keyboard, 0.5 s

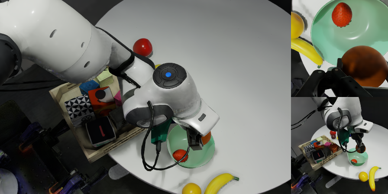R 162 858 345, 32 95 -1, 2 1 100, 67. Camera 986, 0 87 49, 100 0 0

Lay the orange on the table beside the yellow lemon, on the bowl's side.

> a1 w2 q1 x40
